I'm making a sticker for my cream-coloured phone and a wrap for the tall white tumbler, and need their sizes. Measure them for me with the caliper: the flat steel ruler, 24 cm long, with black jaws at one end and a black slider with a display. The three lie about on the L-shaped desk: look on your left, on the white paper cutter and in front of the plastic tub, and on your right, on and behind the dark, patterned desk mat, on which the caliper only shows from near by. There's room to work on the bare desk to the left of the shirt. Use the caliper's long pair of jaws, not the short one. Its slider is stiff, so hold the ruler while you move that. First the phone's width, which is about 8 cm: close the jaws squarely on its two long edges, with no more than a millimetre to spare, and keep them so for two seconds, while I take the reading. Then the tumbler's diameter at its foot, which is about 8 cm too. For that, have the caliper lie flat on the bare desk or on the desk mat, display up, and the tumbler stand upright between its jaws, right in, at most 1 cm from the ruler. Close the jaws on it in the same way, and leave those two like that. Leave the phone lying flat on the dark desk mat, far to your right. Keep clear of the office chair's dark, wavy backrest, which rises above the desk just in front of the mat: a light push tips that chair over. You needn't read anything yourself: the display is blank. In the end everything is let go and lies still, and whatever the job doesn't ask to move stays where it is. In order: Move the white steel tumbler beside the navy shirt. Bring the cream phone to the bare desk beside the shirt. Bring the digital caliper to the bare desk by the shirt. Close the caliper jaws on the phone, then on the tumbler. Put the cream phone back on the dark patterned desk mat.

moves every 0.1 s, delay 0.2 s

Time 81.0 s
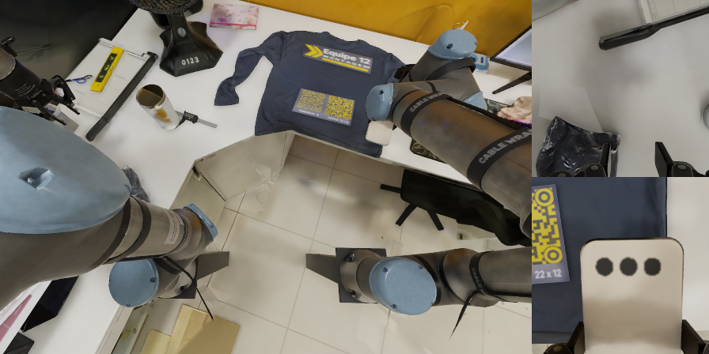C572 R603667351500600500593500464079 L361633337500600499566501575041

R613515504
R613516504
R608525504
R602533504
R576544503
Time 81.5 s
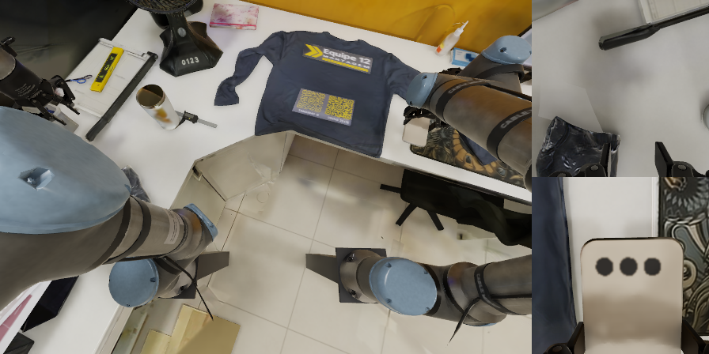C572 R640673352500600500593500464079 L361633337500600499566501575041

R552552502
R529542501
R515529501
R507517501
R503508500
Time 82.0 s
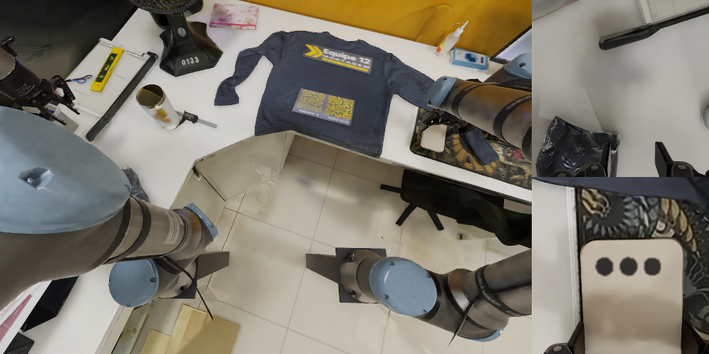C572 R658684352500600500593500464079 L361633337500600499566501575041

R501504500
R500502500
hold
hold
hold
